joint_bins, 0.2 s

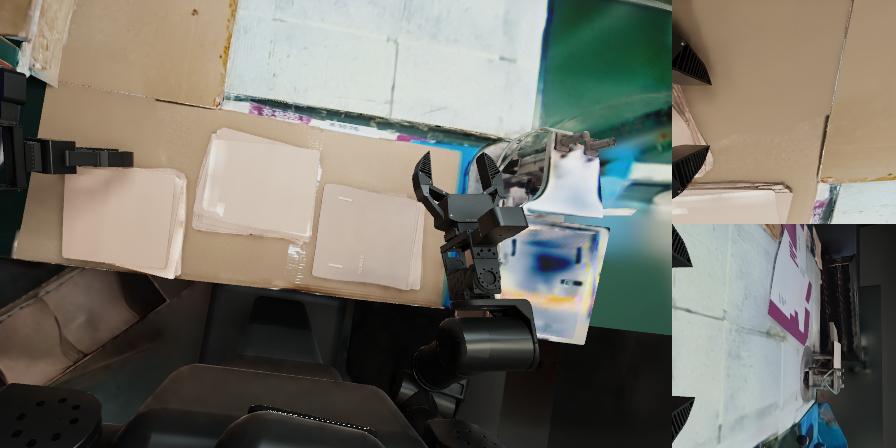R joints 2 -8 -9 -156 -19 78 4, 472 -216 196, 93 18 -31, 19 -98 -2, 94. L joints -28 91 -42 -98 113 57 -13, 364 364 31, 24 -60 -77, -4 -79 61, 50. Camera 292 49 808, 3 -15 -99, 18 -97 15

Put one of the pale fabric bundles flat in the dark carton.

128 128 128 128 128 128 128 255 139 159 107 99 152 85 131 135
